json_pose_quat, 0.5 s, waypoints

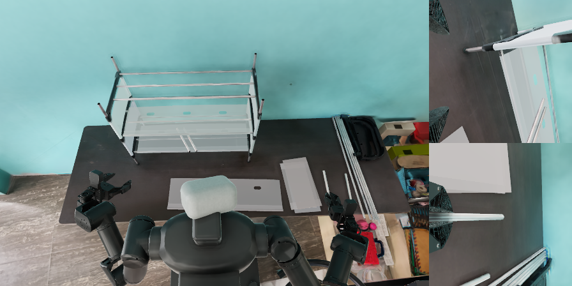R 283 -622 50, 86 -4 -51, -5 -100 -1, 11. L 372 435 175, 73 -34 -59, -41 -91 2, 92. Camera -129 -34 1360, 50 0 -87, -3 -100 -2
{"right": {"position": [0.283, -0.622, 0.050], "rotation": [0.010, 0.869, -0.025, 0.494], "gripper": 0.011}, "left": {"position": [0.372, 0.435, 0.175], "rotation": [0.102, 0.874, -0.181, 0.440], "gripper": 0.092}}

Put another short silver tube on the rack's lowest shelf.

{"right": {"position": [0.322, -0.430, 0.088], "rotation": [-0.111, 0.837, 0.176, 0.506], "gripper": 0.000}}
